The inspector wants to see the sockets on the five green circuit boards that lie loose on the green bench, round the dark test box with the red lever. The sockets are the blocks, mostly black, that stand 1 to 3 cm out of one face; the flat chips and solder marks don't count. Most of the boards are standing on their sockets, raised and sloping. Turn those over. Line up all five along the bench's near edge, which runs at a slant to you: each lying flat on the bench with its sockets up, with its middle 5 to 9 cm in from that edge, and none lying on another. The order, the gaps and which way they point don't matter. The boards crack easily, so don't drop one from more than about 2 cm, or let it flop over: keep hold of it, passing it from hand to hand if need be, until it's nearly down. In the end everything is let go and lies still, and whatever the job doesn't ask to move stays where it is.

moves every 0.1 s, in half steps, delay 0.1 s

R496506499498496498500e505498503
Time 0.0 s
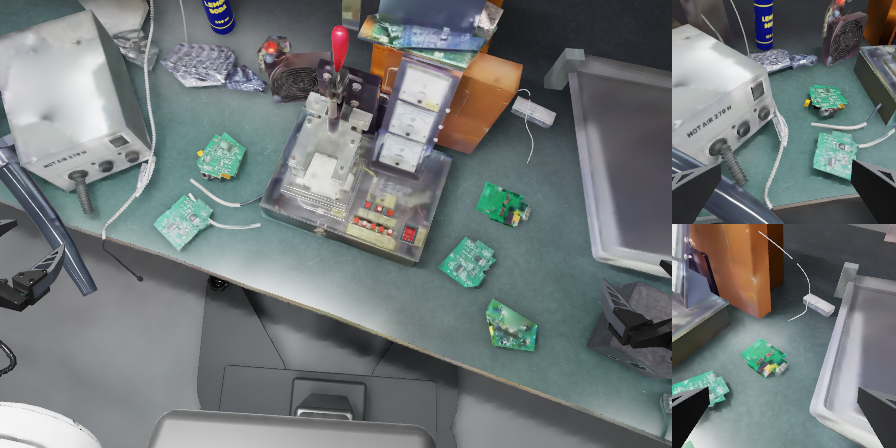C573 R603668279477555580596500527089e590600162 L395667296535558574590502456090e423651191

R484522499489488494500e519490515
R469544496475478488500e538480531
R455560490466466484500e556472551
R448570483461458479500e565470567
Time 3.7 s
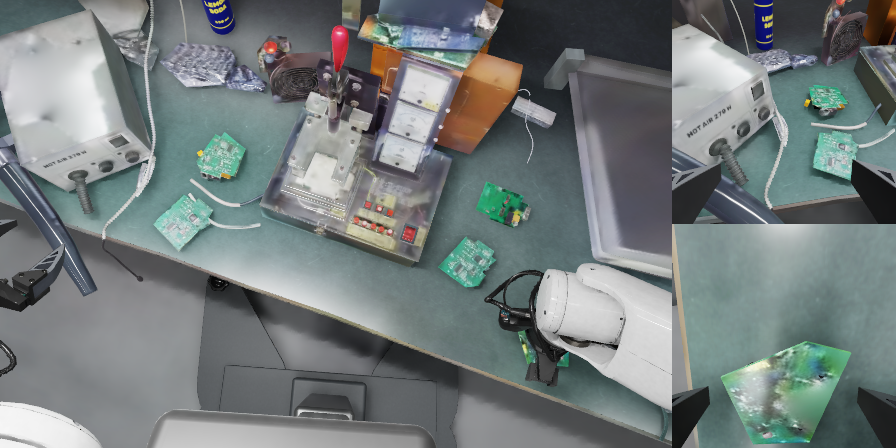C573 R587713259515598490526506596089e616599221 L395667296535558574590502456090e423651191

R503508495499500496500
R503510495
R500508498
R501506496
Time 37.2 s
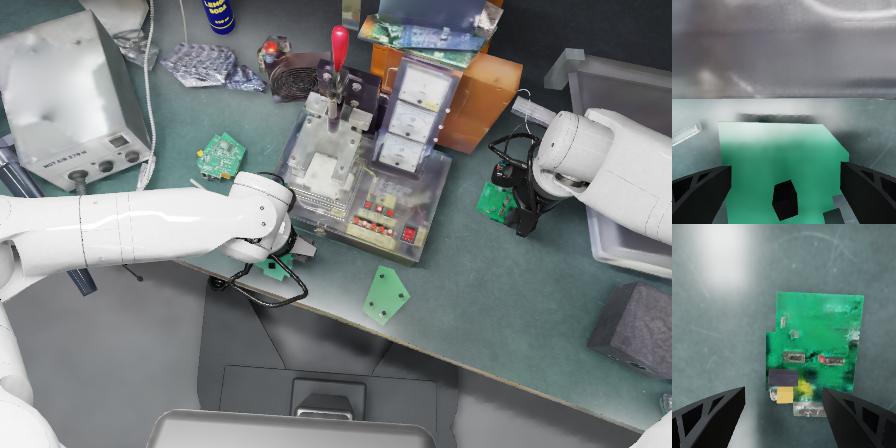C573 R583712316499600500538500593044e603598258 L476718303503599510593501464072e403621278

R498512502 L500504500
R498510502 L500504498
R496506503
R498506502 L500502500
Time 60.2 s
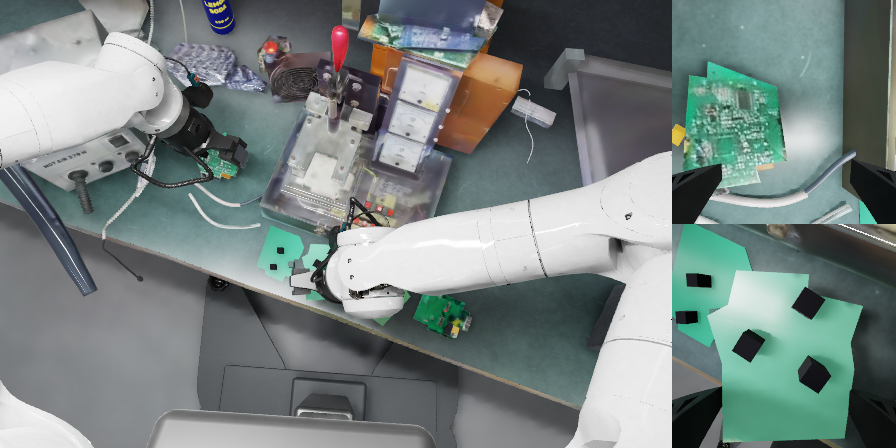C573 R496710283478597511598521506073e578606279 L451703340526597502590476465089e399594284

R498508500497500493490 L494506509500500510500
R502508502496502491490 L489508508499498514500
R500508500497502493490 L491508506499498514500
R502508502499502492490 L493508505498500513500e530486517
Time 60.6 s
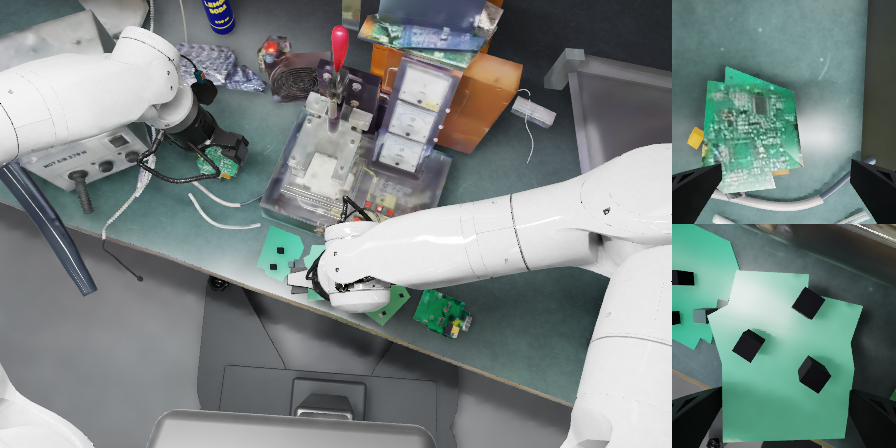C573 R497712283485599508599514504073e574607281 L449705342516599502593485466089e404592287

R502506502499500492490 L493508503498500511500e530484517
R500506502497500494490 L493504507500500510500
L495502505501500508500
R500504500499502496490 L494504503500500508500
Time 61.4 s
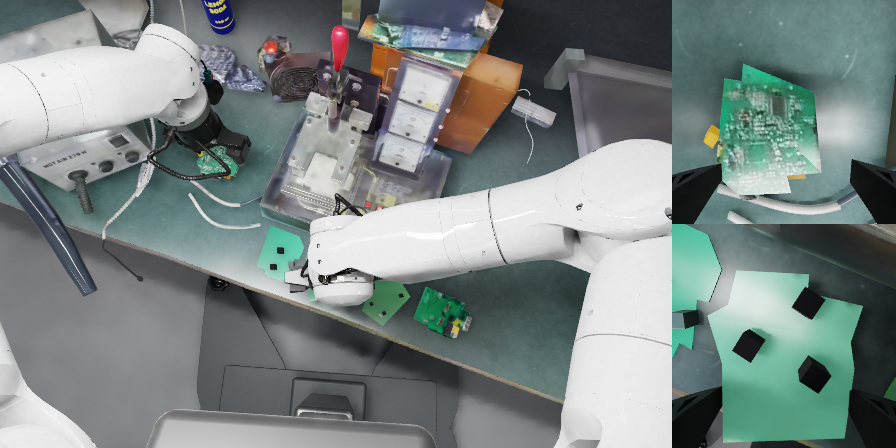C573 R498714284495600505600505502073e569608283 L448707343505600500594495467089e412590291

R498504500e496512499 L493504505500500510500
R500504500499500496490 L494506503500500510500
R502506500 L494508503500500510500
R500506500497500496490 L494508501498500511500
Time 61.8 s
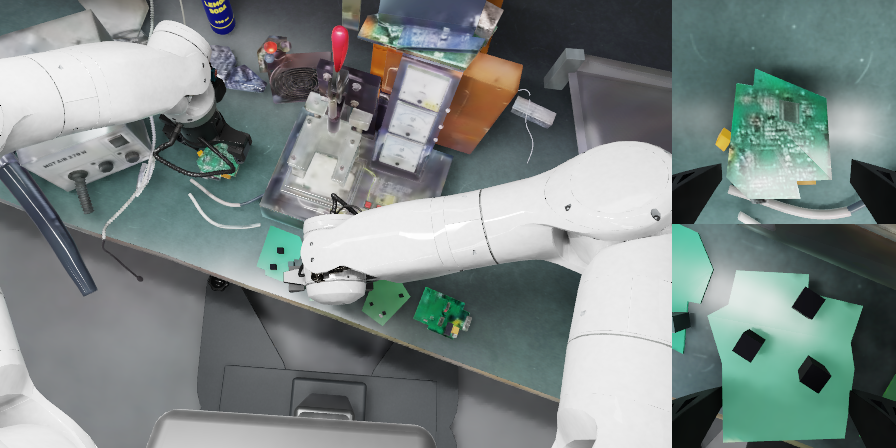C573 R498715284497600505600503502073e567609283 L447707345499600501595502468089e416589293

R500504500 L494506501498500509500e528494509
L496504501e520490507
L497500505
hold
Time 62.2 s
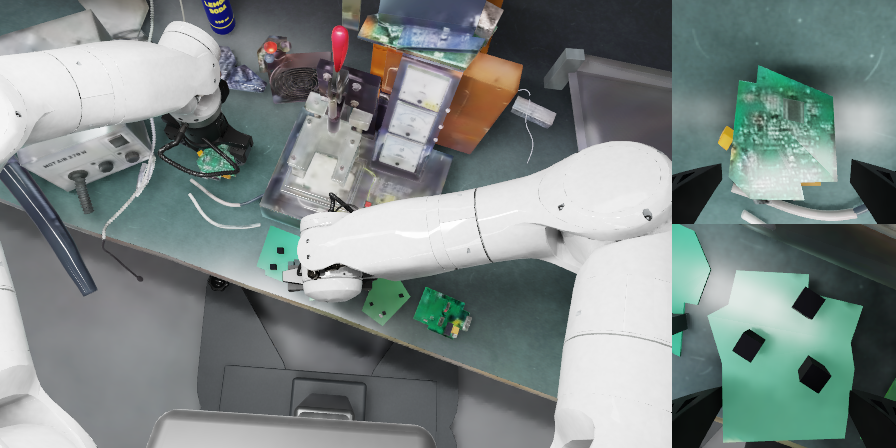C573 R498716284498600504600502501073e566610283 L446708345495600500595505468089e419589294

hold
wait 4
R500504500 L500506500
R500506500 L500510500500502500500
R500508500 L500514498
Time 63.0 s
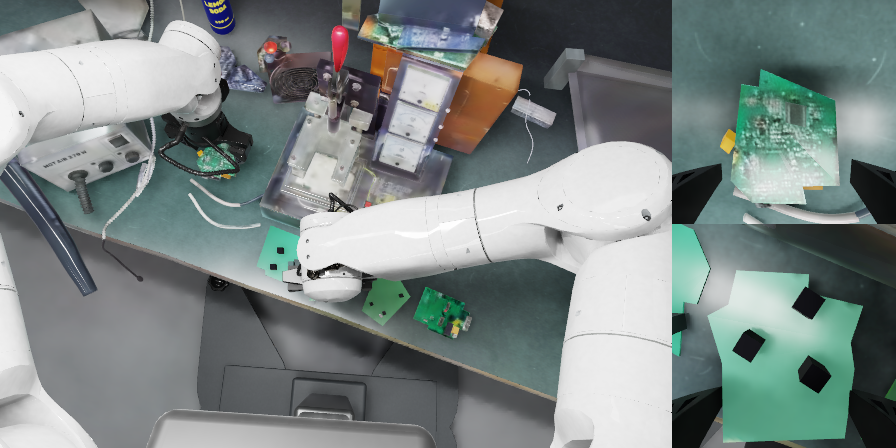C573 R497716284498600503600502501073e566610283 L446709345495600500594505467089e420589294

R502508500 L498512498
R502508500 L498510498500502500500
R502506500 L498510500e513496504
R502506500 L500510500e517496505
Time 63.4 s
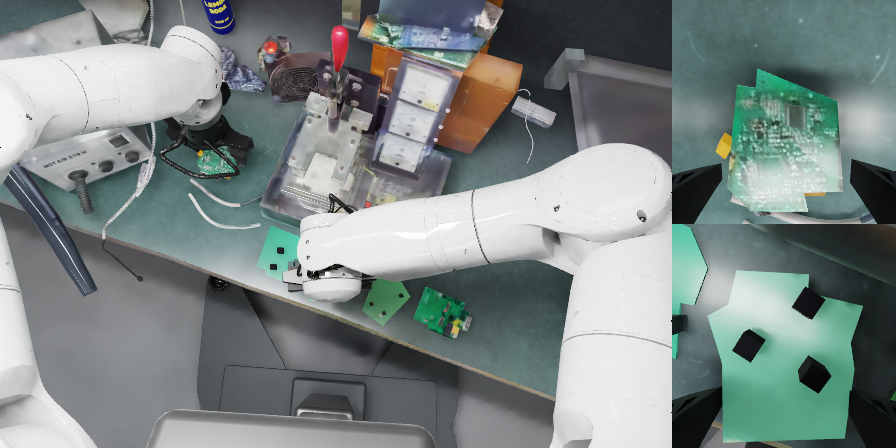C573 R497717284498600504600502501073e566611283 L446711345495600500594504467089e421591294

R502506500 L498506502
R502506500 L500506502500502500500
R502506500 L498508498
R502506500 L498508498
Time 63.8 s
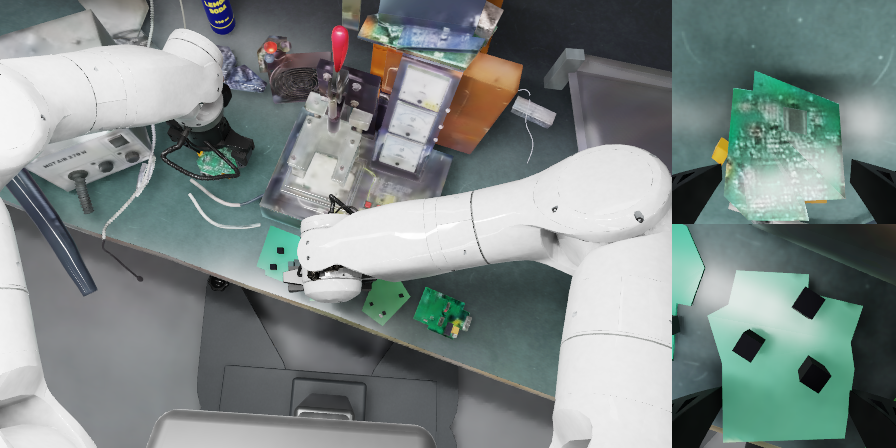C573 R498718284498600504600502501073e566611283 L446713345495600500594504466089e423591295

R502506500 L498508500
R500506500 L500508500e513498504
R500506500 L500508498e515496503
R502504498 L498506500
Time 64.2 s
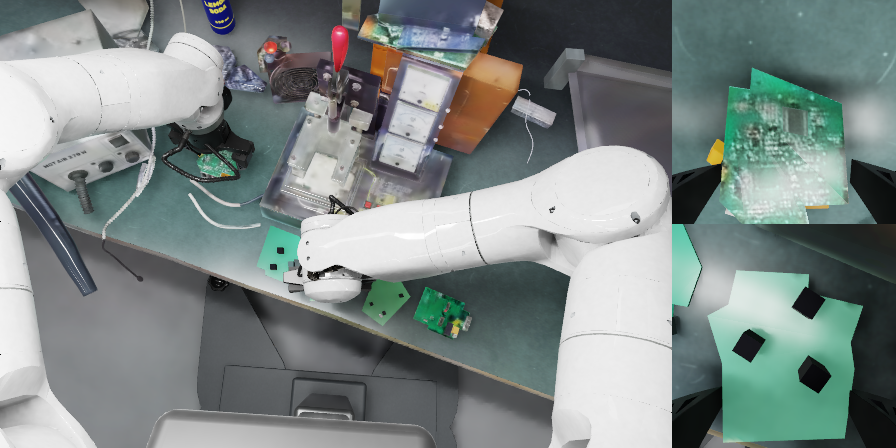C573 R497719284498600504600502501073e566612283 L446715345495600500594504466089e424591295

R502504498 L498506502
R502504500 L500504500
hold
hold
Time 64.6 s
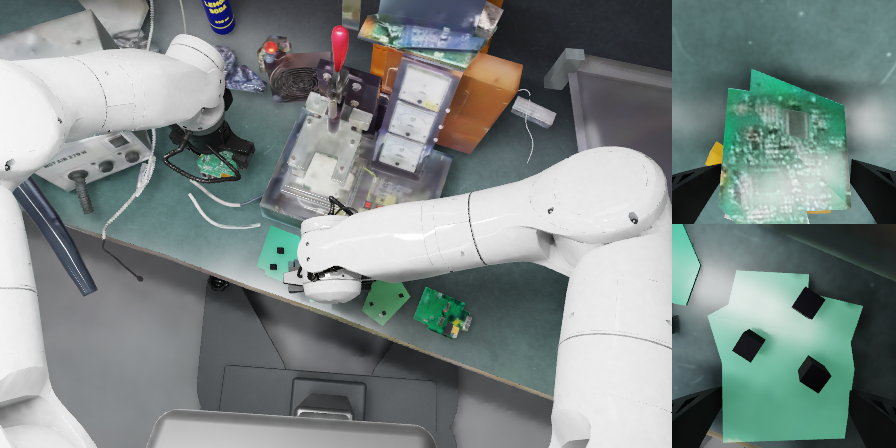C573 R498720284498600503600502501073e565612283 L446715345495600500594504466089e425592296

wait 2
R500500500500500500518 L500502500500502502474
R500500500500500500518 L500502500500502502474
R500500500500500500512 L500500498500500500485
L500500500500500500488
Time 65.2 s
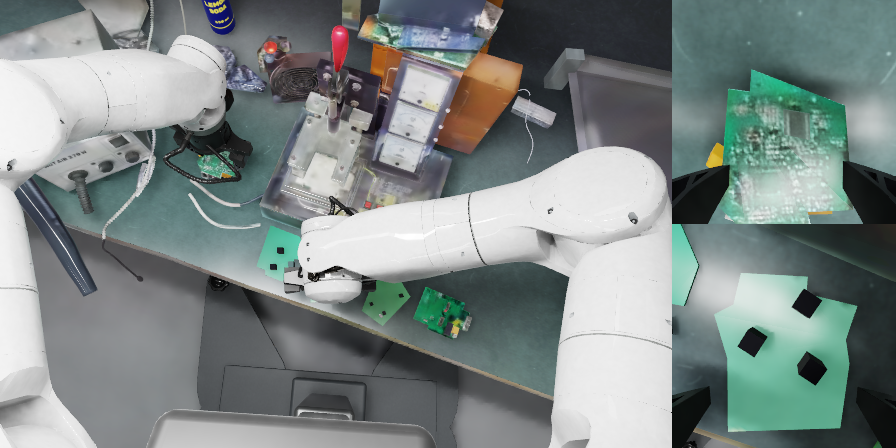C573 R498720284498600504600502501089e566612283 L446715345495600500594505465076e425591296

L500500500500500500488
L500500500500500500488
hold
R500486502 L501486494
R503470504501502504500 L504472489500500498490
R502452512501508518500 L516456477493496485490
R505446517499512529500 L524446463487492474490
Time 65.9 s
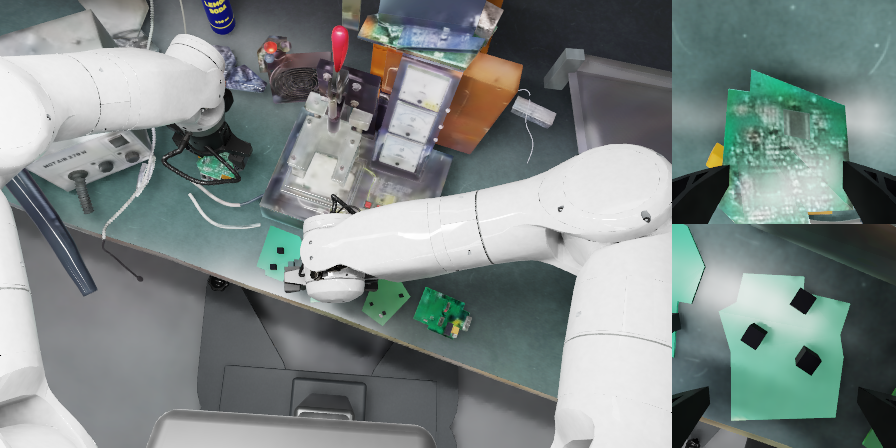C573 R498715284492600503600508500089e571609281 L448711341499600497594500466076e422588294

R510444521500514533500 L530442454484490468490
R510444519500516535500 L536444451484490466490
R509446517498516535500 L537448448483490464490
R510448519499514537500 L539448448483490464490
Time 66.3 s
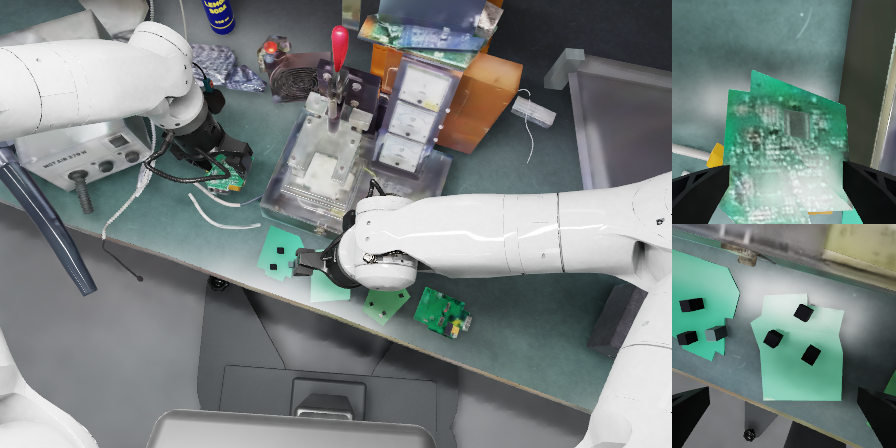C573 R499704287468595504594533490089e588605273 L455700330524596485593473474076e412582290

R510450521501516536500 L538452450484490466490e468480480
R512452518500516535500 L542452451484490466490e474484482
R509454517498516535500 L538456452482492467490
R509456517498516535500 L538456452482490467490
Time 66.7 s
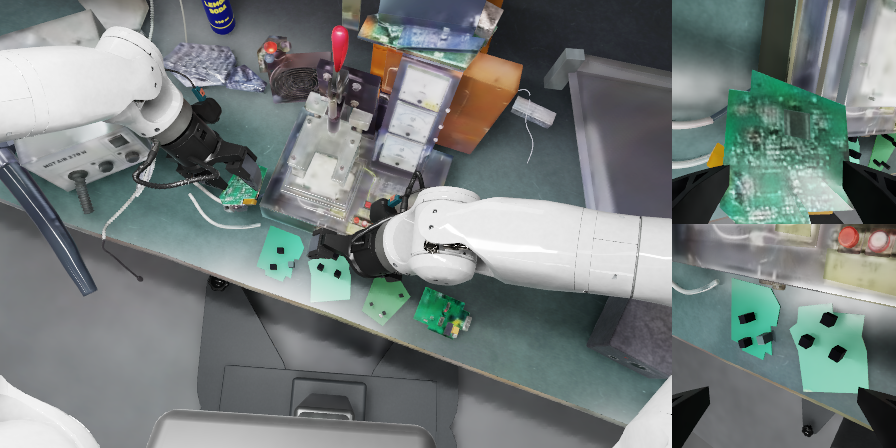C573 R500693290444582508580557480089e600603260 L464690319548584475584448485076e404580286

R509458517498516535500 L540458454482490467490
R509458515498516535500 L544458453481490465490
R511460514498516535500 L543460457482490467490e486504490
R511460516498516535500 L543460455482492467490e493504495
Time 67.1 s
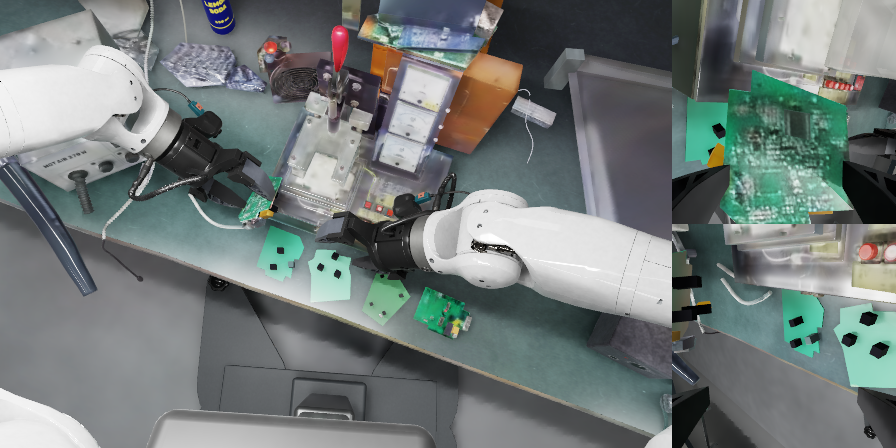C573 R500684293425564514559576472089e607603250 L473681310569565470568427500076e398582282

R511462516498514535500 L543462459484492466490
R511462516498514535500 L543464459482490467490
R511464516498516533500 L544464461482490467490
R509462515498516533500 L546460465481492465490e500520502
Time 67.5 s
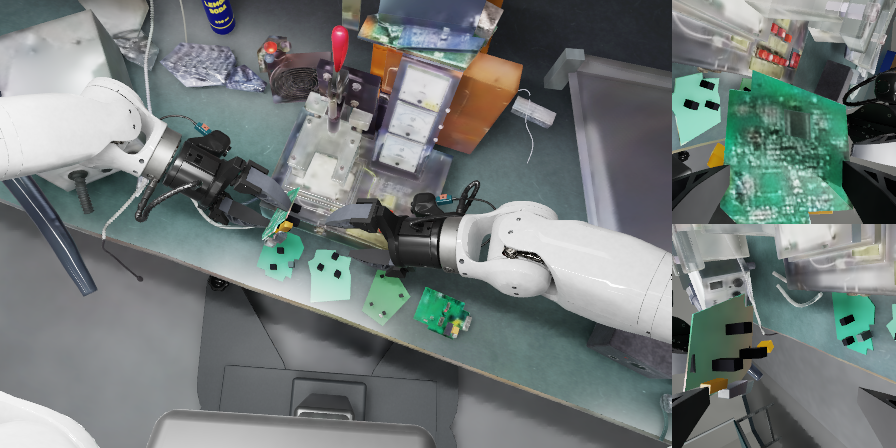C573 R501676295413545521537587467089e610604243 L481674303583545468551415512076e397585281

R507462515498514535500 L547462467481492465490e508522509
R507464515498514535500 L547468467482492469490
R507470513499514529500 L542470472483494473490
R504474509499512527500 L538470477485494474490
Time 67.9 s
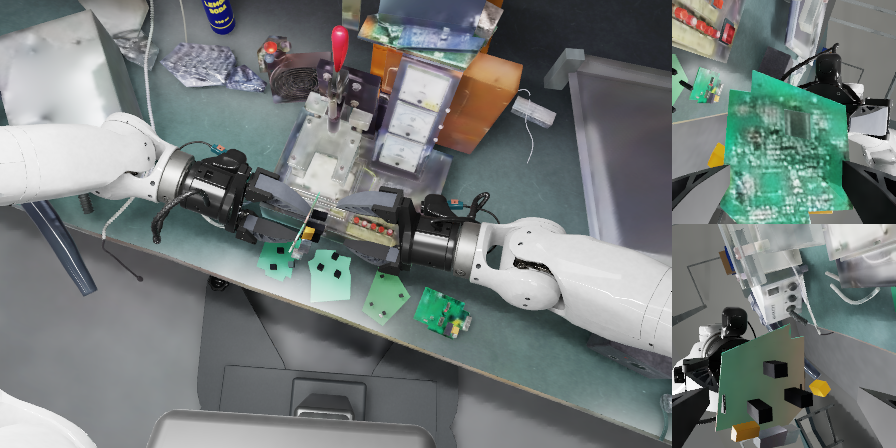C573 R502667298407519531507593463089e611606240 L491665297594516470525407528076e397591282

R502476510498510523500 L537474481485494476490
R500478508499508518500 L536476483485496476490
R496478509500504510500 L530480486491498483490e521510514
R493486507 L522488490497498493490e519496515
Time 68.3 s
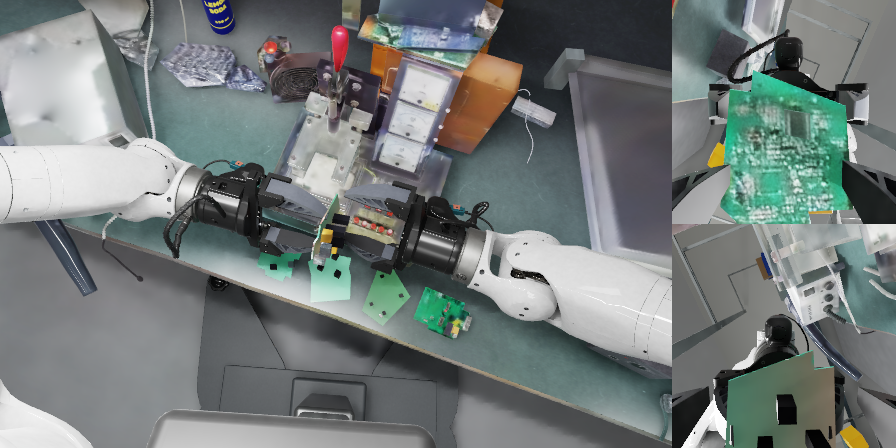C573 R502662300407507537492592462089e611608240 L498660294596499473509408537076e399596283

R495488505 L513492493
R498492502 L506494497
R498496502
hold
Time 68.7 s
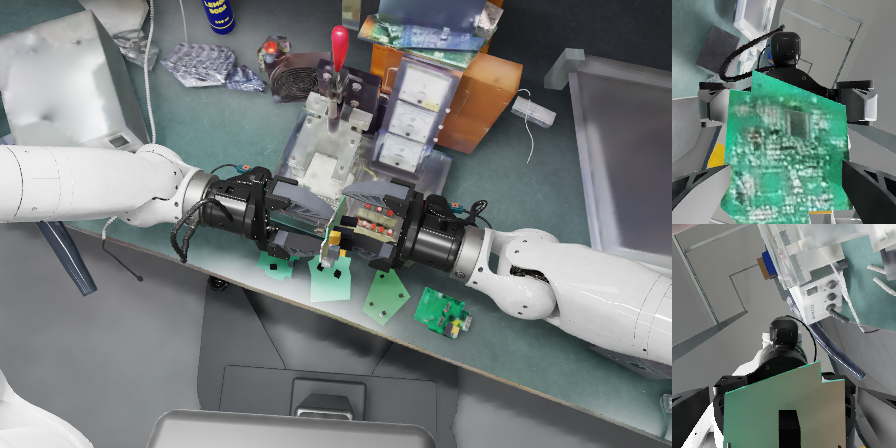C573 R502661300407507536492592462089e611608240 L500659293596498473508408537076e400595284

hold
hold
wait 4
R500502498500500500467
R499506496500500500467
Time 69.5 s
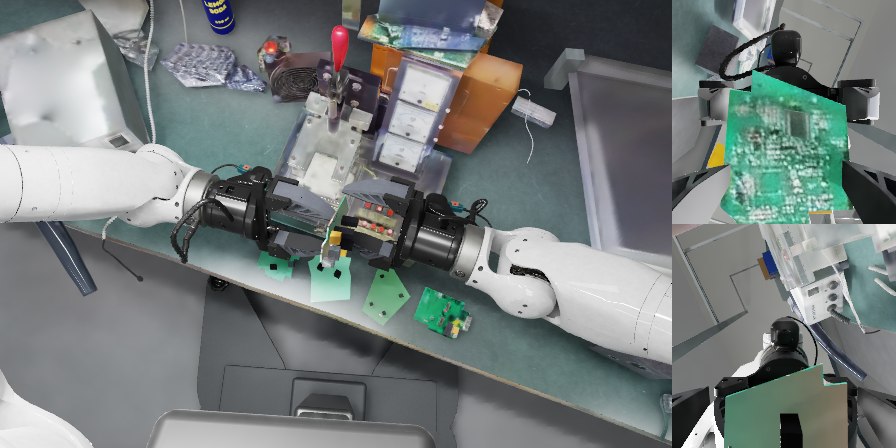C573 R502661301407507537492593463076e611608240 L500659293596498473508408537076e400595284

R499504496500500500481
R500502498498500500488
R500502498498500500488
R500502498498500500488
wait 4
L500500500500500500515
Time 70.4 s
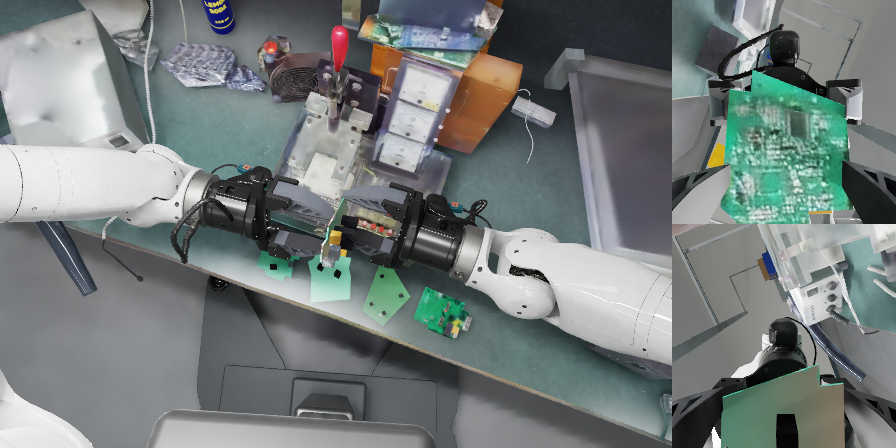C573 R502661301407507537492592463069e611608240 L500659293596498473508408537076e400595284

L500500500500500500515
L500500502500500500510
hold
hold
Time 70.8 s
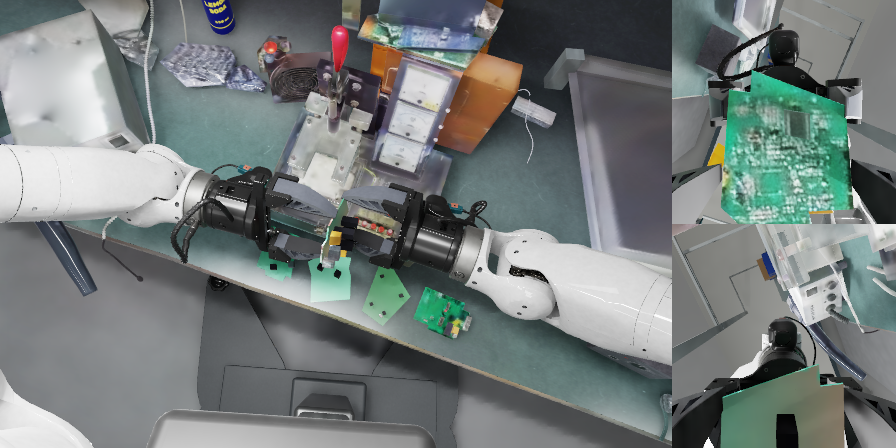C573 R502662300407507537492592462069e611608240 L500659293596498473508408537089e400595284

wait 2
R509506494504496497490 L498500500
R519514490503494493490 L496500501
R525518493502496491490 L496500501
R525516493506492489490 L496500503
R523518494505488485490 L496500503e509490506
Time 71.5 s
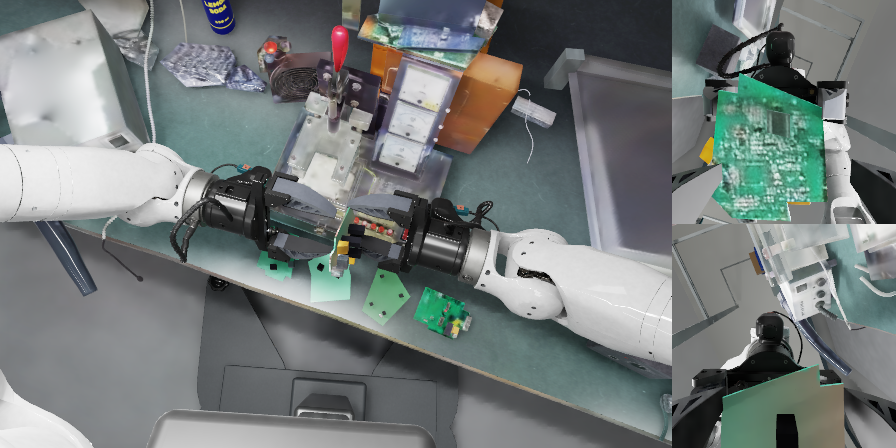C573 R504664298406511532498593464069e611607239 L500659293596498473508408537089e401595284

R524516496507490484490 L494500501e512488508
R524516496507490484490 L496502501
R525518493505488485490 L496502501
R526516495507488484490 L496502501
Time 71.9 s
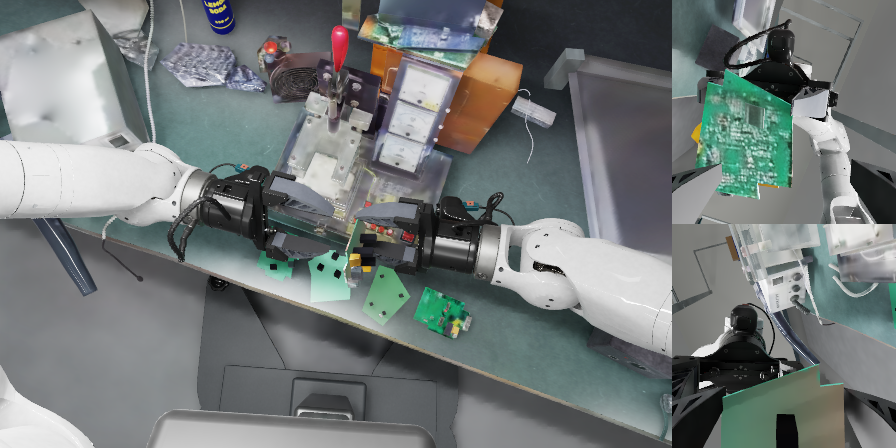C573 R509668295405520524512594468069e612605238 L499659293596498473508408538089e402594285

R524516496507490484490 L496502501
R524516496507490484490 L494500503
R523516494507488484490 L494500503e512490508
R524516496505488485490 L494502501e514488510
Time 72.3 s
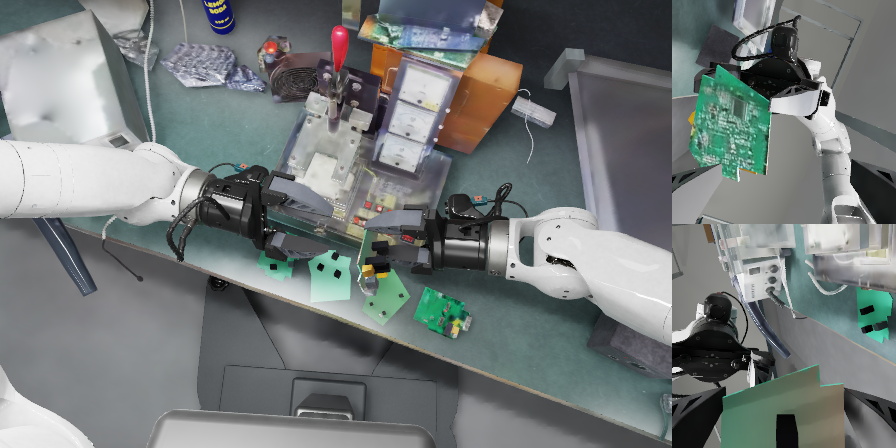C573 R513673293406532515527593476069e613603237 L498658294596497473508408538089e402593285

R524516496505490485490 L496502501
R524516496507490484490 L496500501
R523514494508490486490 L496500501
R523514494506490487490 L496502501
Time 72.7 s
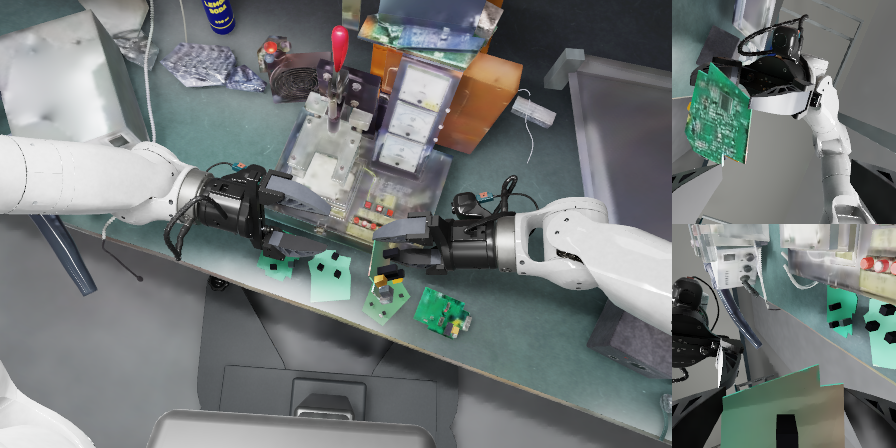C573 R518676291409541508539590483069e613602236 L498659294596498473508408537089e403592286

R525516493505488485490 L494502501
R523516494507488484490 L494502501
R524516496507490484490 L494502501e509492504
R523514494506490487490 L494502501e509492506
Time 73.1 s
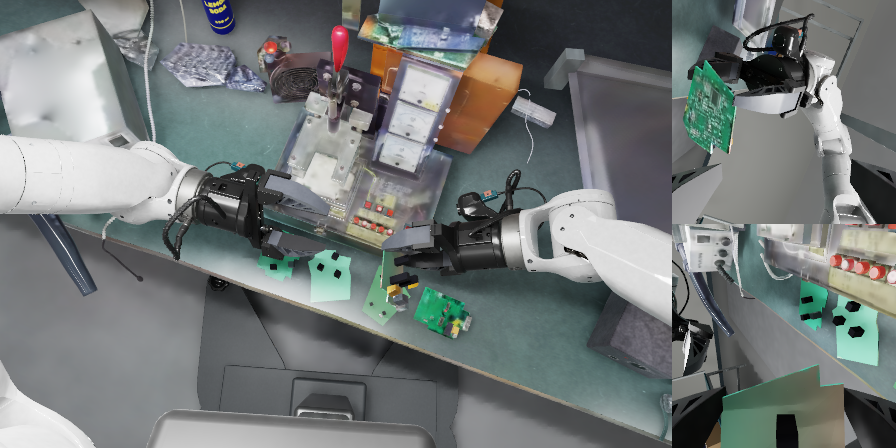C573 R522680288414551502551586490069e613601236 L497659294596497473508408538089e404592286

R521514494506490487490 L496502501
R523516494506490487490 L496500503
R523514492506488487490 L496500501
R523514492505488485490 L494500501
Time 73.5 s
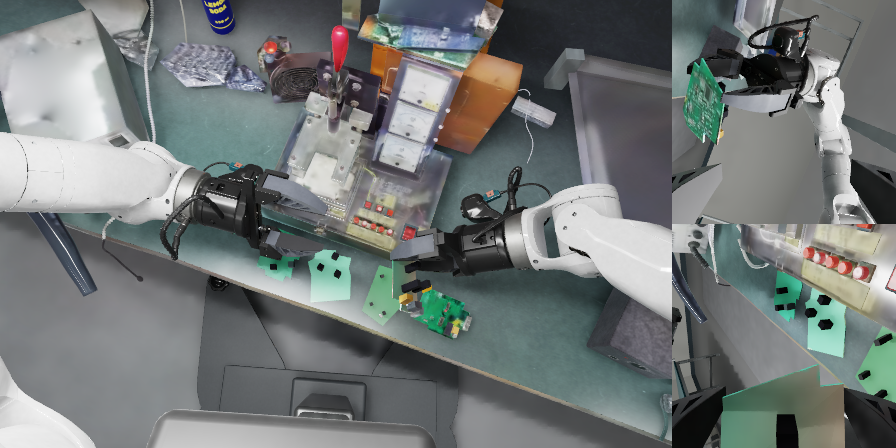C573 R527684286420559497559580498069e614600235 L497659294596498473508408537089e404591287

R521514494508490486490 L494500501
R521514494508490486490 L494500503
R523516492506490487490 L494500503
R521514492506490487490 L494502501
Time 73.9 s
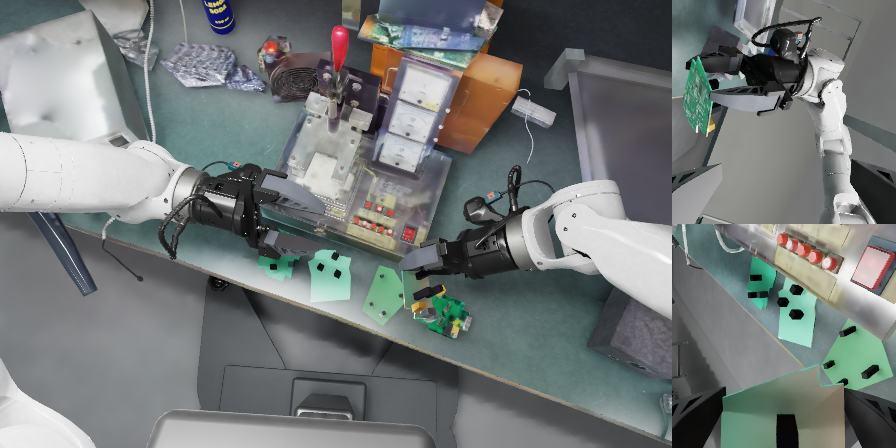C573 R531688284427568494567573507069e614599235 L496659294596498473508408537089e404591287

R521514492506490487490 L494502501
R521514492506488487490e499488506 L494502501
R523516492506488487490e499486506 L494502501
R521514490506488487490 L494500501
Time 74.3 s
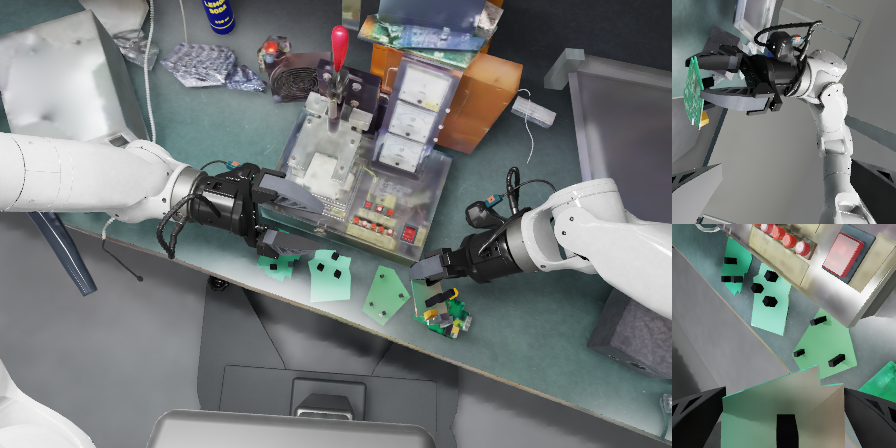C573 R535691282434574491573567515069e614598235 L496659294596498473508407537089e404591287

R519514490504490487490 L494500501
R521514490506490487490 L494500501
R521514492506490487490 L494502501
R521514492504490487490 L494502503
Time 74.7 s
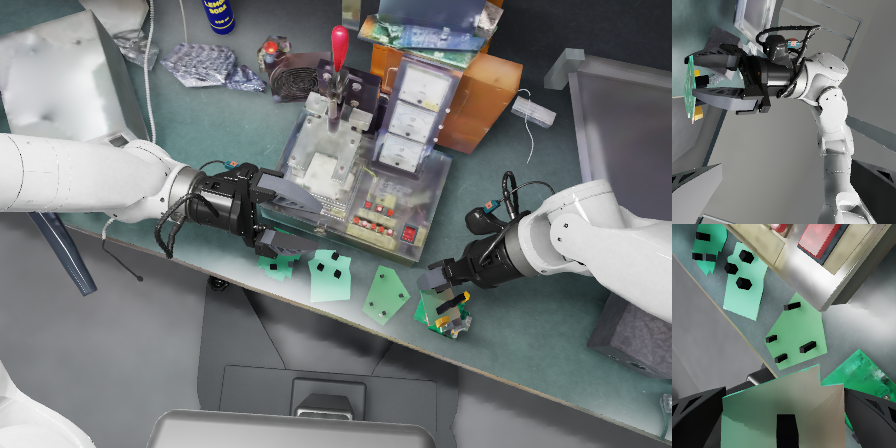C573 R540695279444582488578557525069e614598235 L495659294596498473508408537089e404591286

R521516492506490487490 L494500501
R521514490506488487490 L494500501
R521514490506488489490e499488506 L494500501
R521514492506490489490e499486506 L494500501
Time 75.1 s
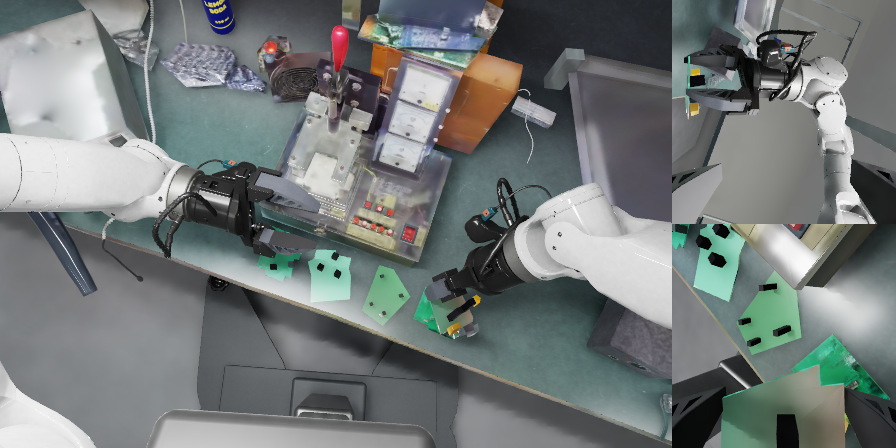C573 R545698278453587488581548533069e614597236 L494658295596498473508408537089e403591286

R520514488504490487490 L494502501
R521514490504490487490 L494502501
R521516492506490487490 L494502501
R521516492506490487490 L494500501
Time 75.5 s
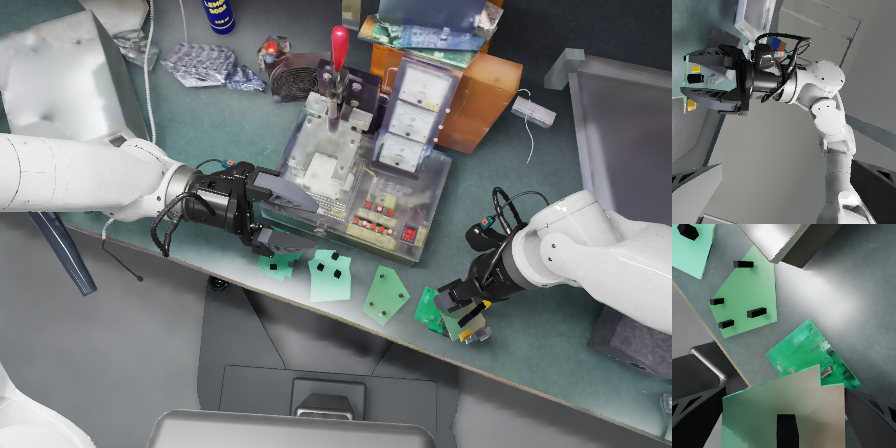C573 R549702275463592488582539541069e614596236 L494658295596498473508407537089e403591286

R519514490504490489490 L494500501
R521514490504488487490 L494500501
R520516488504488487490e496488511 L494502501
R520516488504490489490e496486513 L492502501
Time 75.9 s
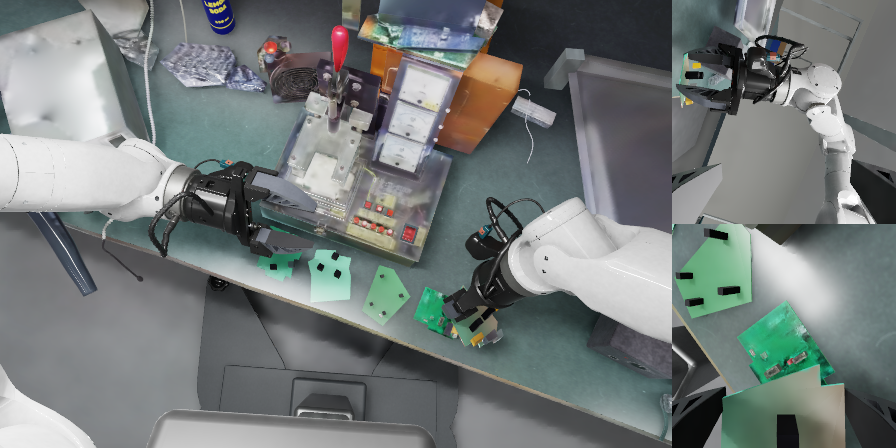C573 R553705273471595488582531548069e614596237 L493658295596498473508408537089e403591286

R522516490506490487490 L494500501
R521516490506490487490 L494500501
R519514490504490489490 L494500501
R520516488504490489490 L494502501
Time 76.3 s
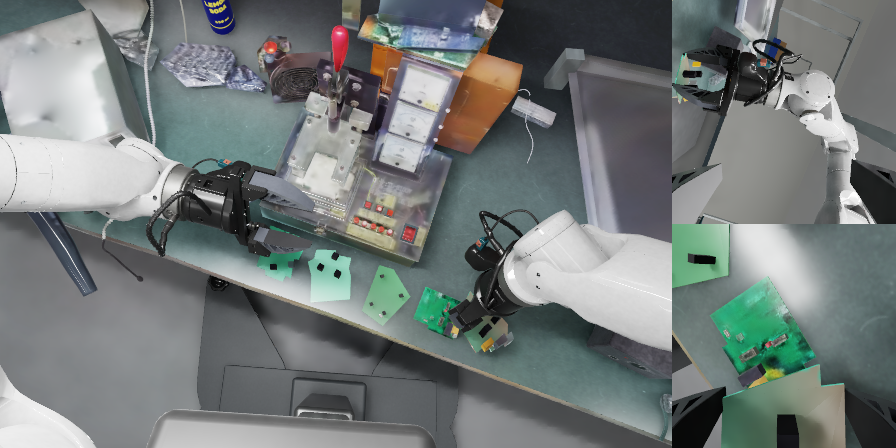C573 R558708272481598490581521555069e613594238 L492658295596498473508408537089e403591286

R520516488504490487490 L494502503
R518516488504490489490e493488520 L494500501
R516516489504490491490e492486522 L494500501
R519512492502492489490 L494500501
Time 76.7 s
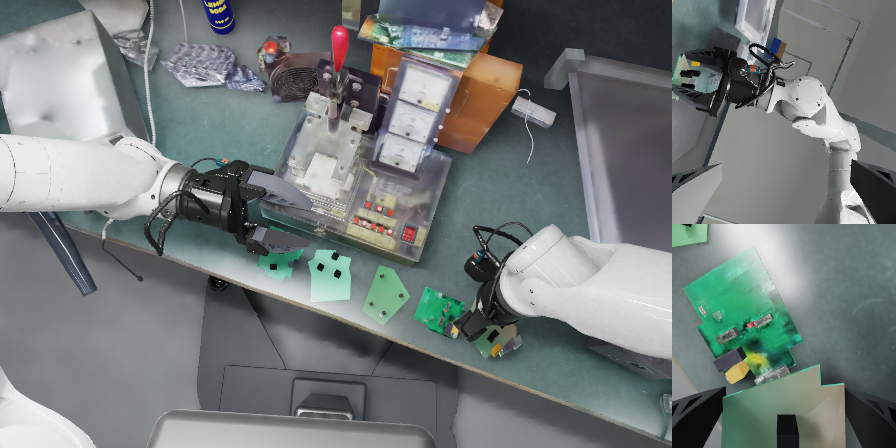C573 R562712269491599493577511562069e612594240 L492658295596498473508408537089e402591286

R515510493502494491490 L496500501
R513510493503494493490 L496502501
R510510490501494494490 L496502501
R509510494501496494490e492492520 L496500501
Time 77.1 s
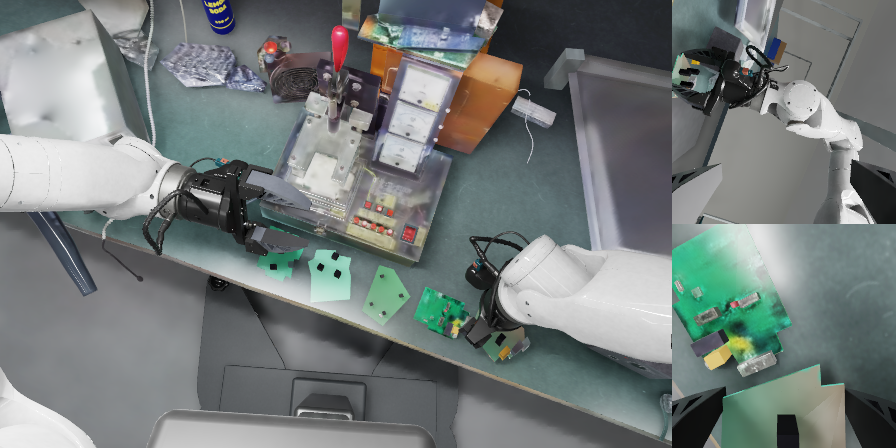C573 R565714268497600494575506566069e612593243 L491658296596498473508408537089e402591286

R509508494501496496490e492490522 L496500501
R512506498503496493490
R510506498503496493490
R502504498
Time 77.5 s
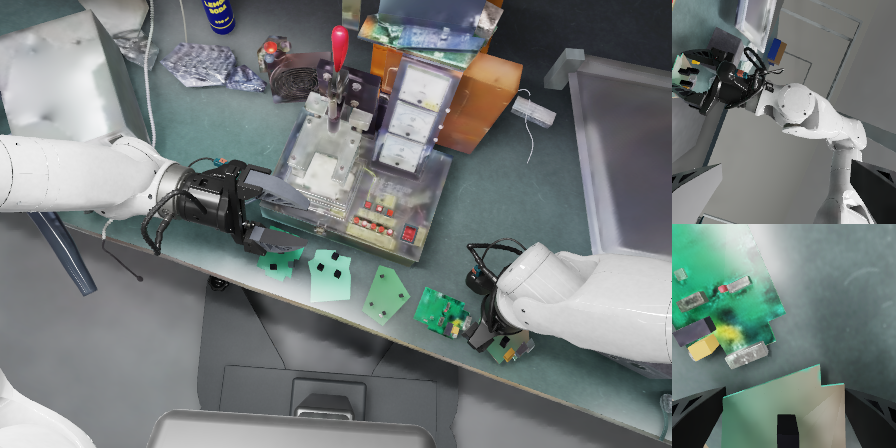C573 R567716267501600496573502568069e611592245 L491658296596498473508408537089e402591285

R504504497
R506506499 L498500500
R507508497e493492516
R507506497e493490516
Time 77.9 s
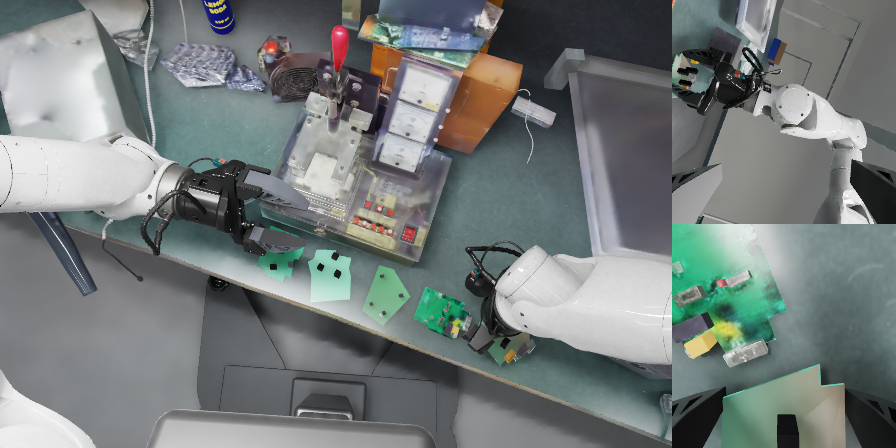C573 R567717266501600496573502568069e610592246 L491658296596498473508408537089e402591285

R508504500502498498490 L498500500
R506504501
R506504499
R506506499
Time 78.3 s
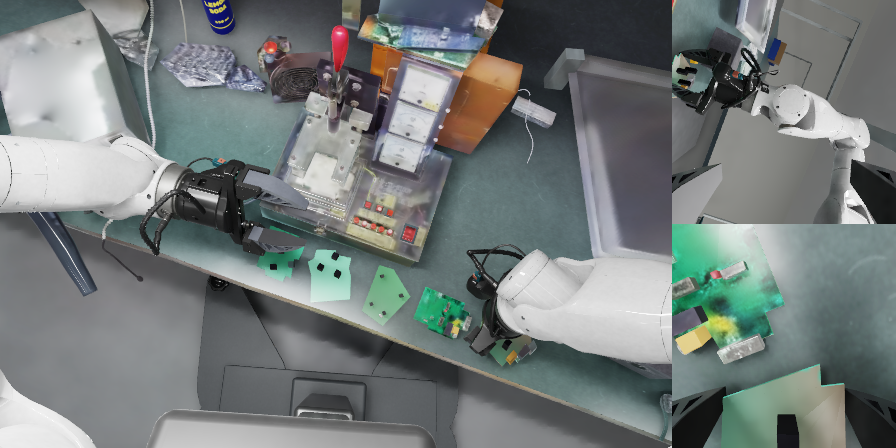C573 R569718266502600497572501569069e609591248 L491658296596498473508408537089e402591285

R504508499
R504508497 L498500500
R504506499
R504506501e494498511
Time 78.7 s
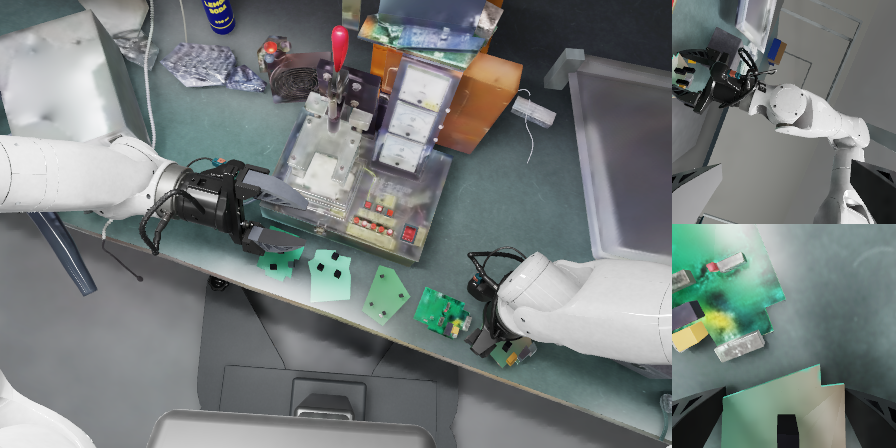C573 R569719266502600497573501569069e609592248 L490658296596498473508408537089e402591285

R504504501e494498511
R504500501
R503498504
R501498504
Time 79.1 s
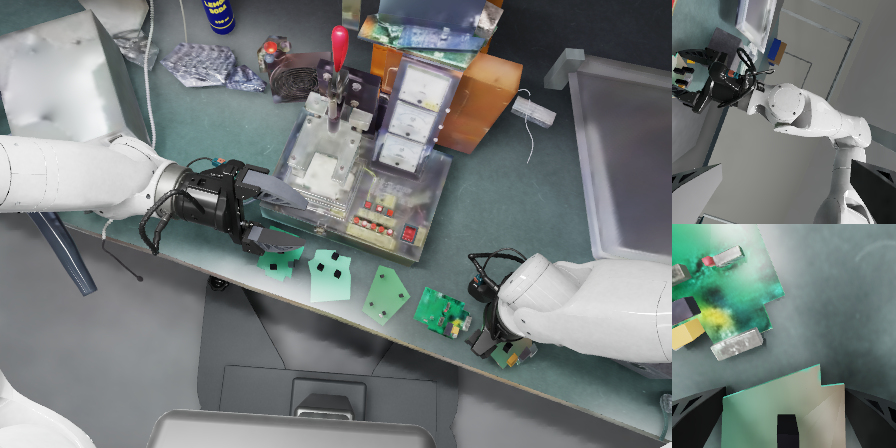C573 R569720266502600496573501569069e609591249 L490658296596498473508408537089e402591285

hold
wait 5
R500500500500498498522
R500500500500498498522
R498500500500500500514
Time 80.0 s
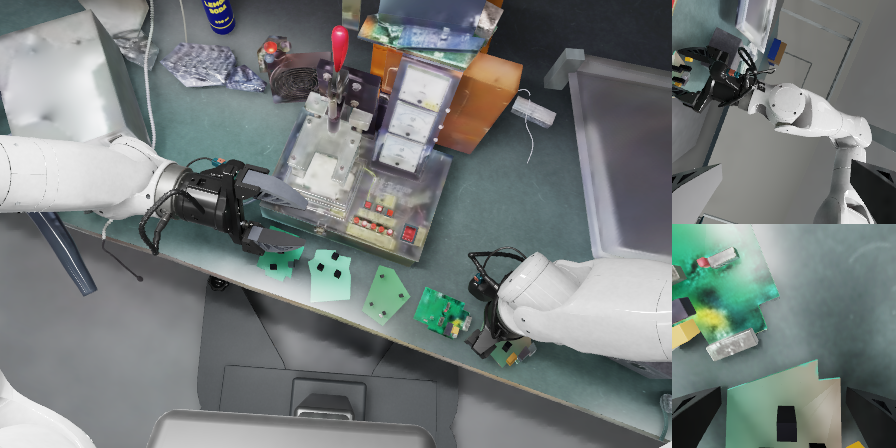C573 R570720266503600497572500569081e609591250 L490658296596498473508408537089e402591285

R500502498
hold
hold
hold
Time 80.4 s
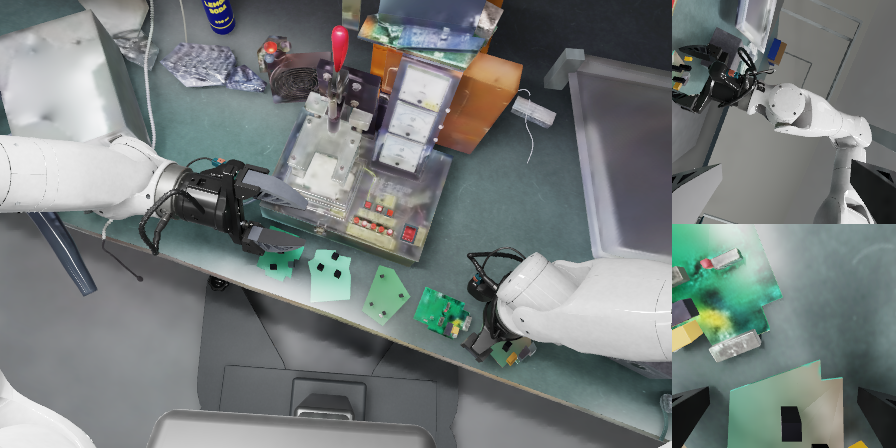C573 R569720266503600496572501569089e609591249 L490658296596498473508408537089e402591285

R502484500
R500470500
R498454500
R498446498
R498448500
